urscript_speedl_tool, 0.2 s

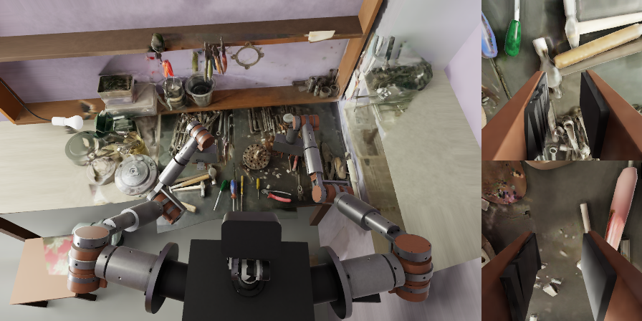R 224 1234 755, -1 100 6, 97 2 -26, 28. L -170 1150 650, 1 100 0, -100 1 4, 21. Camera 1300, 0 86 51, 100 0 0

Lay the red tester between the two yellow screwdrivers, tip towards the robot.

speedl(in_tool([0.070, 0.151, 0.043, -0.09, -0.11, 0.17]), a=5) # right
rq_move(157) # right
speedl(in_tool([0.000, 0.000, 0.000, 0.00, 0.00, 0.00]), a=5) # left
rq_move(186) # left
